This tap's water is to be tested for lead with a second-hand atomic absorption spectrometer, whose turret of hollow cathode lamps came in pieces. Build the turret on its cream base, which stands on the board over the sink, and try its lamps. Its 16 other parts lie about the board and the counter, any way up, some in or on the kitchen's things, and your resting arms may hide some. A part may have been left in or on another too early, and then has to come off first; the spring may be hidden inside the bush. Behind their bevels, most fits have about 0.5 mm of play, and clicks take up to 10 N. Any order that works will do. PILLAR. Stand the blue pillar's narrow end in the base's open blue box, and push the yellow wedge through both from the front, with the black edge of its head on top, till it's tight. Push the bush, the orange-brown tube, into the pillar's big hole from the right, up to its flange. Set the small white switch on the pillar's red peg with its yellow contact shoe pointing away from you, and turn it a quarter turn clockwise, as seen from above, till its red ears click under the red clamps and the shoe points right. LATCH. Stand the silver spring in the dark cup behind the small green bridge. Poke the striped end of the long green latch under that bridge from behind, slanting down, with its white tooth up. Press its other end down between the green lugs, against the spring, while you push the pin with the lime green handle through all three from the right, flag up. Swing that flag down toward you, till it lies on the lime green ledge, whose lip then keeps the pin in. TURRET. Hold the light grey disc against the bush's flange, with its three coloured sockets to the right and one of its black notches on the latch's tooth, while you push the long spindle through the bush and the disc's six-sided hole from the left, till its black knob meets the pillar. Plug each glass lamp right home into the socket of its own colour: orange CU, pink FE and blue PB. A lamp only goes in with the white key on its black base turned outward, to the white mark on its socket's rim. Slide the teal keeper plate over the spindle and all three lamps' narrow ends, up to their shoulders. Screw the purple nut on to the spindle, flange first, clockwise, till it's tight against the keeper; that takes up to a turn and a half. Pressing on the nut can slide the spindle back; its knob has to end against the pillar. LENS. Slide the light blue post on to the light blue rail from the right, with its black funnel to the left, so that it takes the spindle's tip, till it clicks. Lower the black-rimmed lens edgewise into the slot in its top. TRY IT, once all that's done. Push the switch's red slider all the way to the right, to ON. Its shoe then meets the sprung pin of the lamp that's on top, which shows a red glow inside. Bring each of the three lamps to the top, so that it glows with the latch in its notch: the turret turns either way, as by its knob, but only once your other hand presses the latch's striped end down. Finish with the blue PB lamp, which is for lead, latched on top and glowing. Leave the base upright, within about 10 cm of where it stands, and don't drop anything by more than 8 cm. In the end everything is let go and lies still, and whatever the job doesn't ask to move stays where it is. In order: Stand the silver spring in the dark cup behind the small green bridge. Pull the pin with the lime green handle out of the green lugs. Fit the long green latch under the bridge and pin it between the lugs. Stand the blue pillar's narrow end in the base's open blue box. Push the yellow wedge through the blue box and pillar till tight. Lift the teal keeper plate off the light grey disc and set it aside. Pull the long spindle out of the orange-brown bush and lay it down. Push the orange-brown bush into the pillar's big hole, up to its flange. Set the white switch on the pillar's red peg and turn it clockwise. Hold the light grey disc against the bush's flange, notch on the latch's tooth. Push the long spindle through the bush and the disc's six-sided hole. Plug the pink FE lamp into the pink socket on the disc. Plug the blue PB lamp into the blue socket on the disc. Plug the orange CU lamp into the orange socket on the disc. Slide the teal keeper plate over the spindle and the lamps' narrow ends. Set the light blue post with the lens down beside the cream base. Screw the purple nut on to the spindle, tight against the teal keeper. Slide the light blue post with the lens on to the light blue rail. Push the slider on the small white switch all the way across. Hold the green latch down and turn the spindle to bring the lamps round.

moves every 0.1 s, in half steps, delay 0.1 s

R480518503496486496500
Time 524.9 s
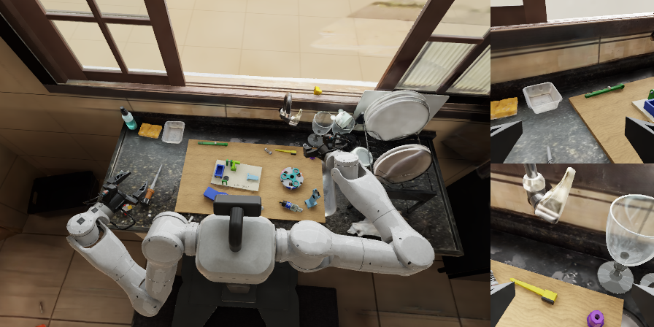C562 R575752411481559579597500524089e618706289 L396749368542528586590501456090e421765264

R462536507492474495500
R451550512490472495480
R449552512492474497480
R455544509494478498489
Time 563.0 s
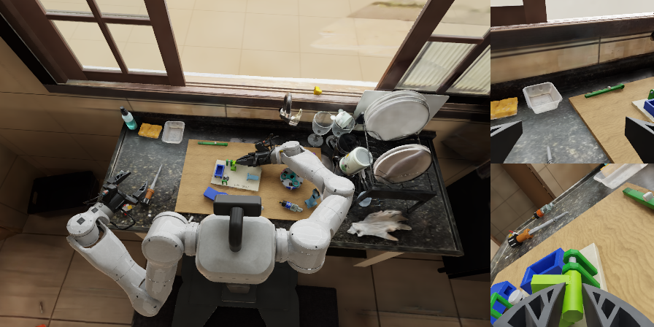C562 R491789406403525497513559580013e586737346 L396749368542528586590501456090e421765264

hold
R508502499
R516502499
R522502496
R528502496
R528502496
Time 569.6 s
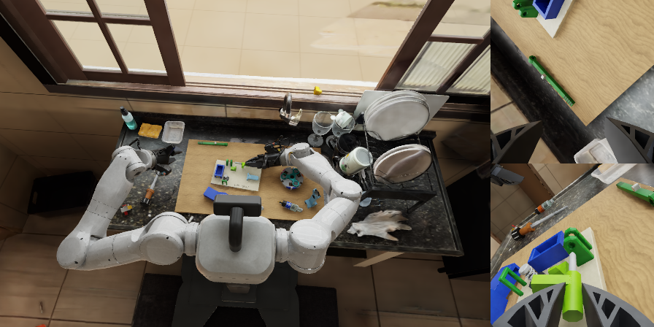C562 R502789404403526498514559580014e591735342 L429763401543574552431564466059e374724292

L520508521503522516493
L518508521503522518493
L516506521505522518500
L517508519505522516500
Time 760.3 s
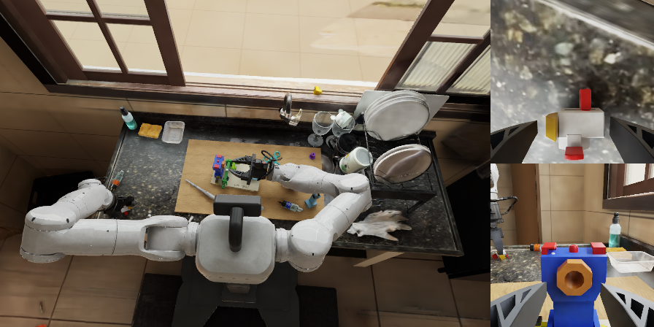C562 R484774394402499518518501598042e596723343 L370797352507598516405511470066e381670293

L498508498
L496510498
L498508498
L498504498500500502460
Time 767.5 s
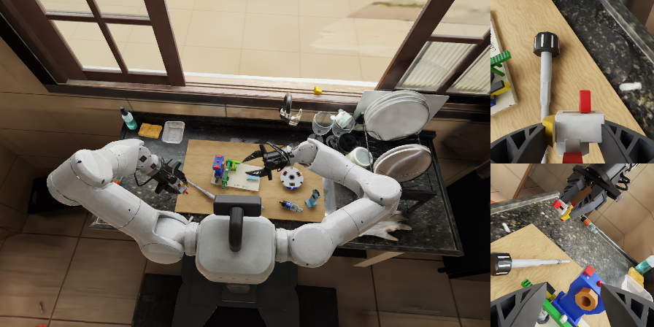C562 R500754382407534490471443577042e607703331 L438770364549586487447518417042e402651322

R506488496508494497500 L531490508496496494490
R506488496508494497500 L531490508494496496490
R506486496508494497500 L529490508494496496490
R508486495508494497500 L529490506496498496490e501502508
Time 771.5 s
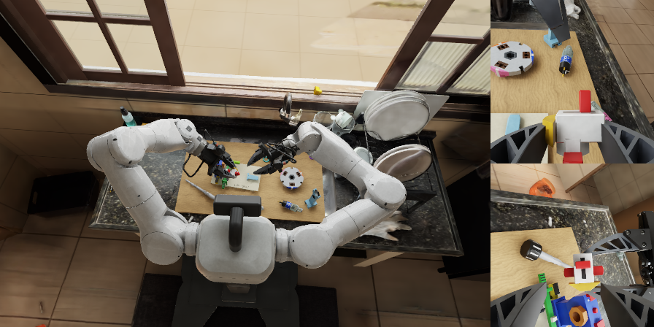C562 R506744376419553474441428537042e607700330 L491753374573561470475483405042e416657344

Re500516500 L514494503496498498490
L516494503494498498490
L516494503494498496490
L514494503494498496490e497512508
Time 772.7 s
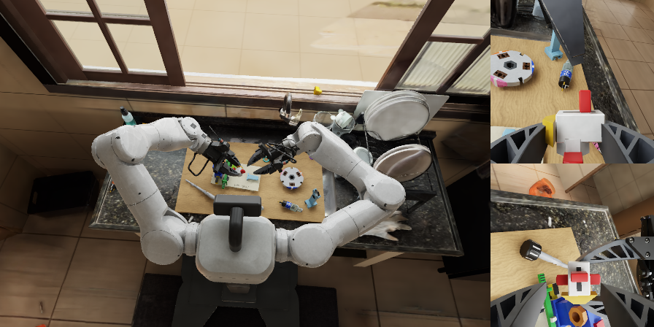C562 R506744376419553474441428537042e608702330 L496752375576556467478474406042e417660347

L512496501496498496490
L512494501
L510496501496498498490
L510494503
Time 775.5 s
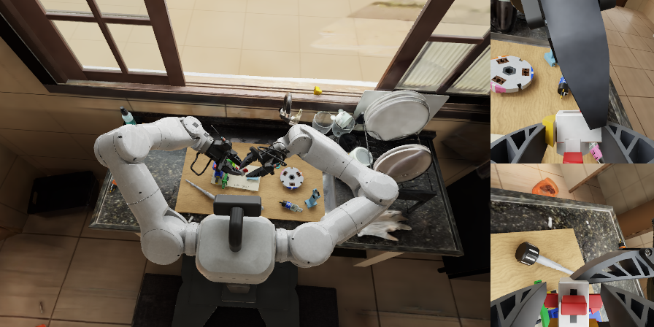C562 R498748374421554473439429536042e605705334 L499751375577553466479471407042e417661349

R490506495e498514502
R494502496500500502460
R496500498500500502460
R498498498500500500472
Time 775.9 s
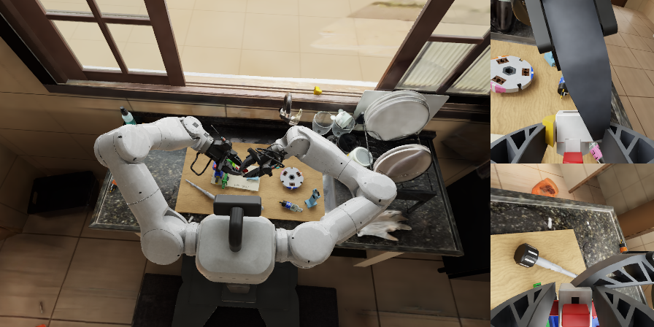C562 R496749373420554473439429536025e605707335 L499751375577553466479471407042e417661349

R500500500500500500480
R500500500500500500480
R498500500500500500480
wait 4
L500500500498500498515
L500500500498500498515
L500500500500500500513
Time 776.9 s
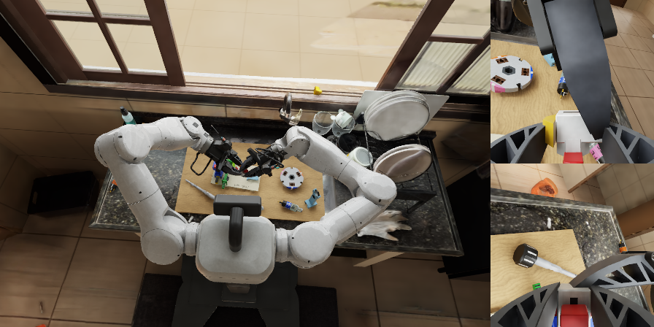C562 R496749373420554473439429536022e605707335 L499751375578553466479470407049e417661349

hold
hold
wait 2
L490494503
L480488507
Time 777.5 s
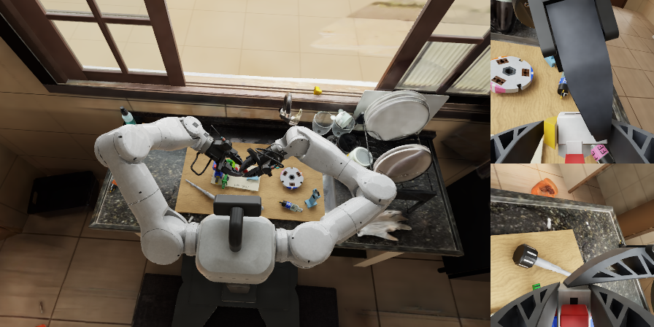C562 R496749373420554473439429536022e605707335 L499751375578553466479470407056e417661349

L475484514
L477484514
L477484514
L475484514
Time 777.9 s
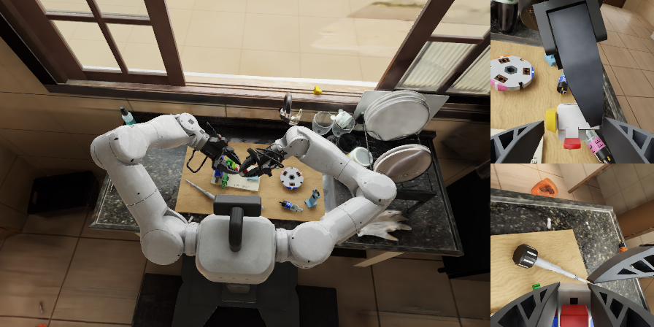C562 R496749373420554473439429536022e605707335 L495748377577553465479470407056e415660347

L475484514
L477484512
R498500502500498496490 L475492510502496502500
R494502504501498492490 L471500510504494504500
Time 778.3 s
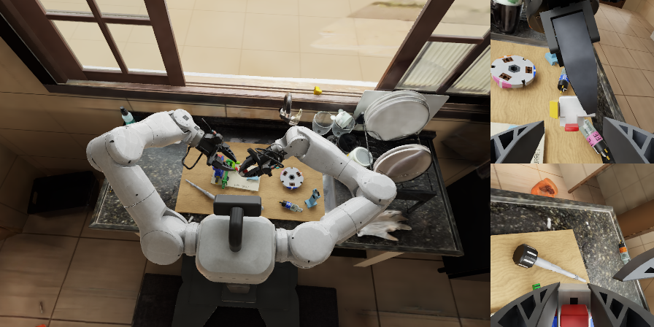C562 R496749373421554473439429536022e604707335 L490745379577553466479471407056e413660345

R492504505501498490490 L469502508504494504500
R492506505501496488490 L471500508504494504500
R492504507501496488490 L470500506504492504500
R490504505501498490490 L470502506504492504500
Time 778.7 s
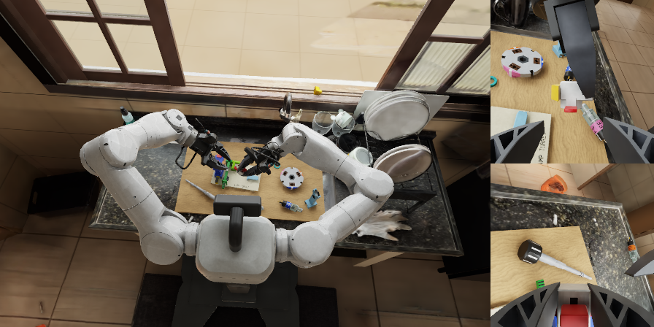C562 R495750374425560472434433534022e602705338 L484745380577556470484473405056e411659342

R492504505501498490490 L470502506502494504500
R496504502499498492490 L480500505
R492504505499498492490 L480500505502496502500
R490506507501498490490 L472502506504494502500
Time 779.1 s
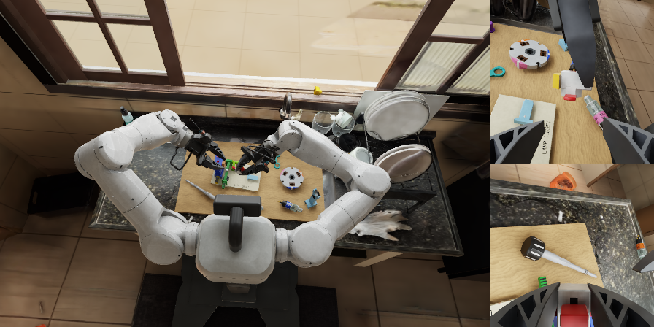C562 R493750375429564472430437533022e599703342 L480746381577559474488474404056e408658339

R488504507501496490490 L468502506504494502500
R489506509501496488490 L470500506502496502500
R489506509501498488490 L470500506502496504500
R488504507501498490490 L469500508502494504500
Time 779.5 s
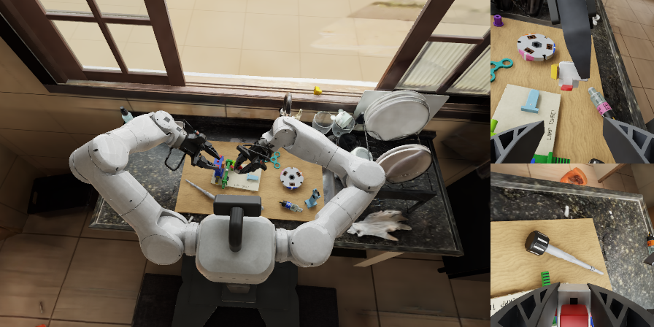C562 R491751377434570471425442531022e596702345 L474746382577560478491475403056e406657337

R490506507501498490490 L469500508504494502500e481504483
R492504507499498492490 L478502506e483504487
R490504507499498492490 L478500506502496502500
R489506509501498490490 L474502506
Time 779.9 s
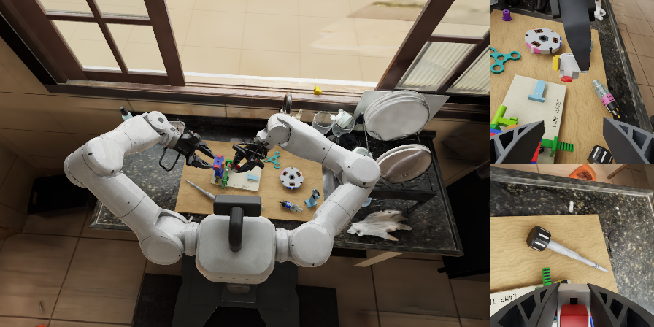C562 R489752379438573471421446530022e592700349 L469747383576562481494477403056e403657334

R487506509501498488490 L470502506502496502500
R487506509501498488490 L468502506502494502500
R487506509501496488490 L468500506502494502500
R487506509501496488490 L468500506504496504500
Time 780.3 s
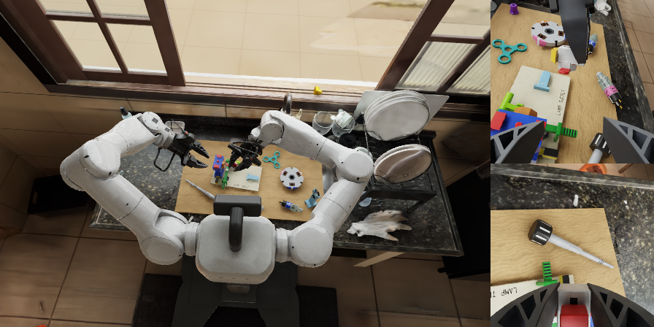C562 R486753380444578471417451528022e587698352 L463747384576563484497478402056e402657332

R487506509501498490490 L468500506504496504500
R490504507499498492490 L478500508
R490506507499498492490 L478500508502496500500
R489506509501498490490 L472502506502496502500
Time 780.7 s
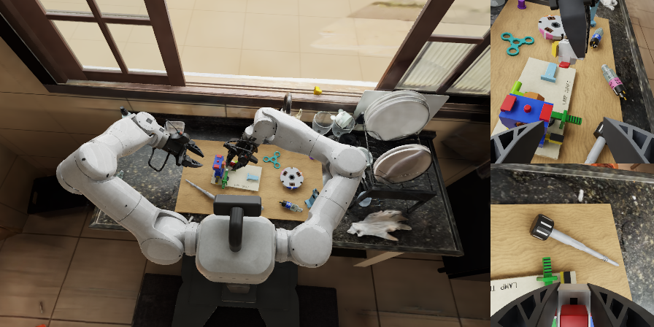C562 R484754382450581471414456526022e581696355 L458747385575565487500480402056e400657330

R487506509501498488490 L468502506502494502500
R487506509501498488490e465474513 L468500506502496502500
R487506509501498490490e465472511 L468502506502496504500
R487506511503498488490 L468502506504494504500
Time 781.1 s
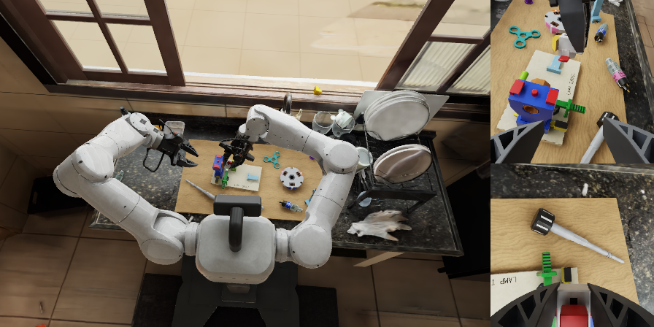C562 R481755384456585471411462525022e575694358 L452748386574567490503481402056e399658329

R487506509501498488490 L470500506504494502500e485506483
R490504505499498492490 L478500506
R492504507501498492490 L478500506502496502500
R491504509501498490490e464476505 L472502506504494504500
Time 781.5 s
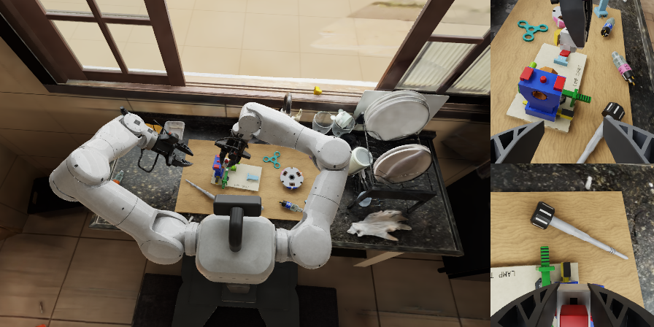C562 R479756386462588471408467523022e569691360 L447748387573568493506483402056e397658326

R487504509501498488490e456470505 L468502506504492504500
R489506511503498488490 L470502506504492504500
R491508509501498488490 L472500506504494504500
R490506507501498490490 L474500506504494502500
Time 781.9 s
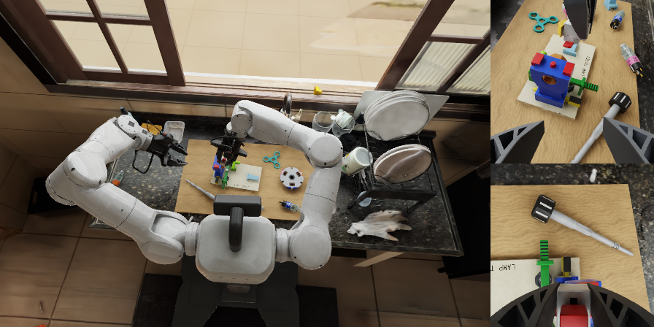C562 R477757388468591472406474522022e562687361 L441749388571570498511486402056e396658324

R490504507501498492490e462478501 L474500506504494502500
R492504507501498492490e462474499 L476502506502494504500
R496502506501500492490 L486500505
R492504507501500490490 L492500503
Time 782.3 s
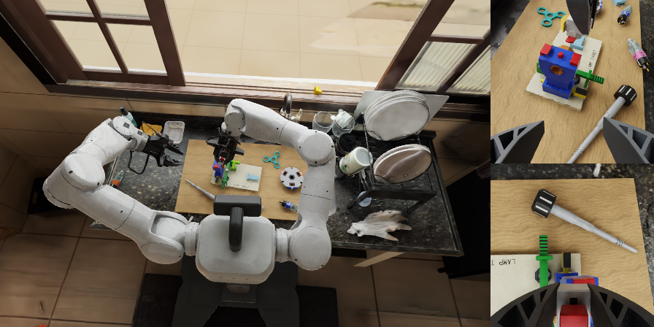C562 R475757389473592473405478520022e555684361 L437749389570571502515488402056e395657322

R491504509501498488490 L496500502
R488504507501496488490
R490506507501498488490e451480493
R490506505501498488490e451476491
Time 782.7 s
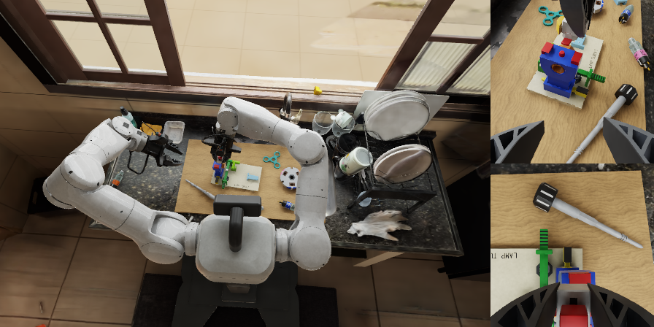C562 R473758391480594473403485519022e549683361 L437749389570571502515488402056e395657322

R495504508503498488490
R494504506501498490490
R496502502
R498506500e475484492
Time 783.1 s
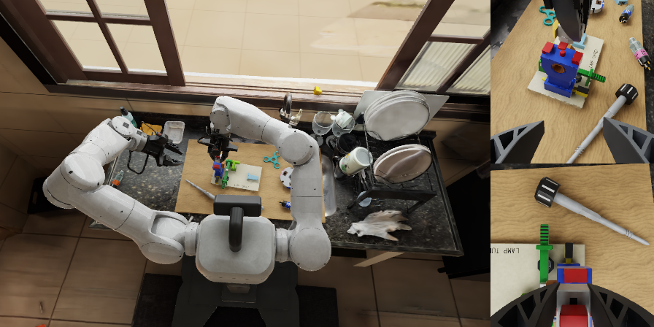C562 R471758392487596474402491518022e541681360 L437749389570572503515489402056e395657322

R500508500500500496490e473482490
R502508506503500492490
R498506502502498494490
R498506502
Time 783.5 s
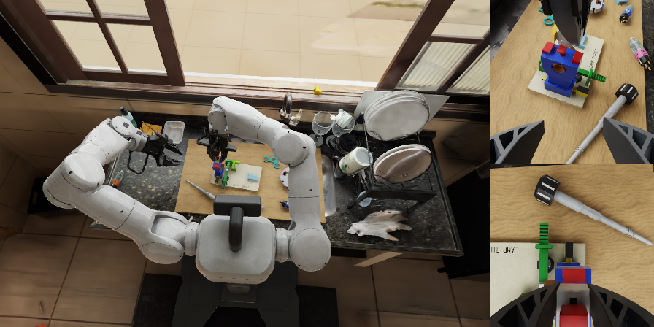C562 R471760393489596475402493517022e537679359 L436749389570572503515489402056e395657322

R498508500500500496490
R500510500500500494490e473492492
R498508500500500494490e471490490
R500506504502498494490
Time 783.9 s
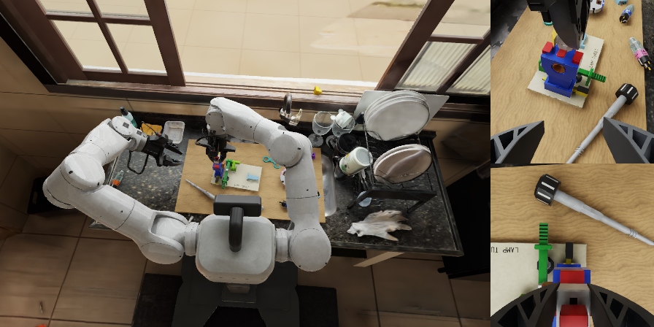C562 R470761393491596474402495517022e534679359 L436749389570572503515489402056e395657322

R498506502502498494490
R498508502
R500506500
R502504500
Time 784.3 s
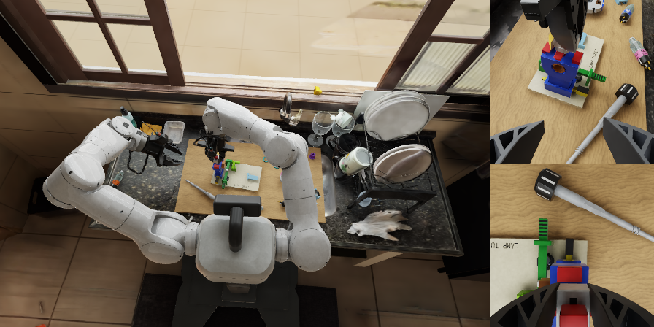C562 R470762393494597475401498516022e531679358 L436749389570572503515489402056e395657322

Re490494495
Re490494495
hold
hold
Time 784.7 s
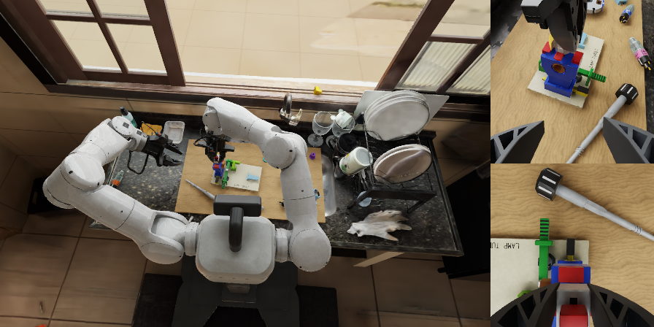C562 R470762393494597475401498516022e530678358 L436749389570572503515489402056e395657322

hold
hold
hold
hold
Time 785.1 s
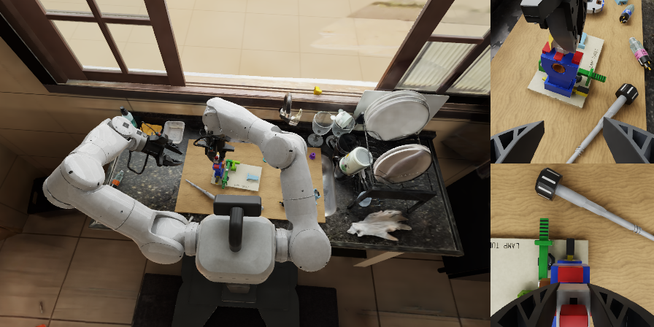C562 R470762393494597475401498516022e530678358 L436749389570572503515489402056e395657322

hold
hold
R502502500500500498490
R502504500500502496490
R502508498
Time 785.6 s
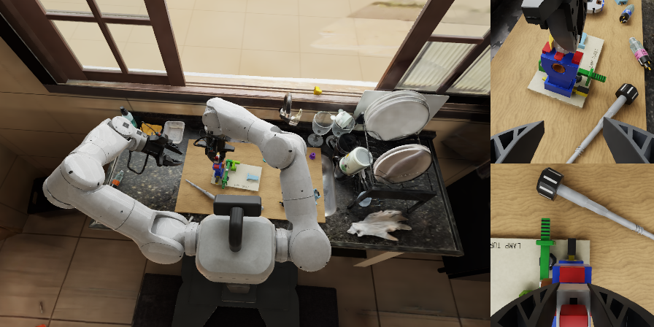C562 R470763393495597475401499516022e530678358 L436749389570572503515489402056e395657322

R502510498498502496490
R502512498
R500512498
R500512500
